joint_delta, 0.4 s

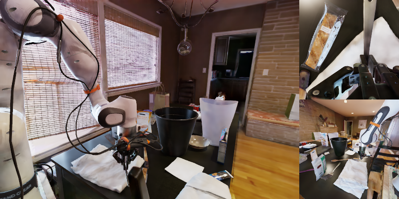R joints -5 5 -8 -155 1 156 -78, 382 -92 82, -5 0 -100, -90 43 5, 12. Camera 19 -610 556, 69 69 -21, 71 -71 1

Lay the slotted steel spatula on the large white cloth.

R544419545419489527369489
